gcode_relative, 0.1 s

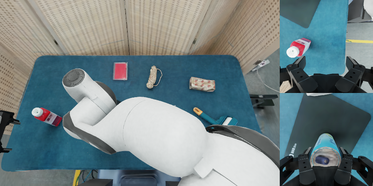R 422 214 133, -1 2 -100, -100 5 1, 53. L 269 460 298, 0 0 -100, -100 -1 0, 85. Camera 209 5 860, 40 1 -92, 3 -100 0

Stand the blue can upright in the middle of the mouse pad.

T1 G91 G1 X0.0 Y0.0 Z0.0 A0.3 B-0.2 C0.1 S13.2
T2 G91 G1 X0.0 Y0.0 Z0.0 A0.0 B0.0 C0.0 S84.9
